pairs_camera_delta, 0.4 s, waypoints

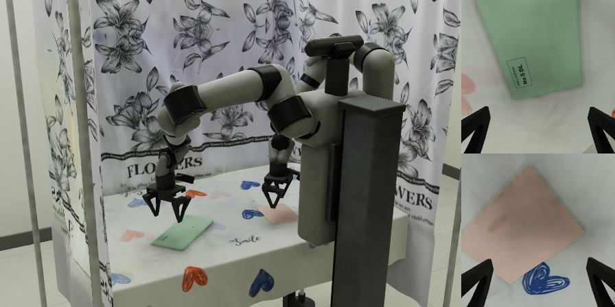R 152 151 1949, -1 95 32, -35 30 -89, 89. L -185 183 1766, 3 96 29, 81 14 -57, 89. Camera 824, 0 -95 -32

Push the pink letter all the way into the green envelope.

R: position x=+0 y=+0 z=+0 | L: position x=-16 y=+18 z=-4 rotation rx=-0.2 ry=-6.0 rz=-3.0
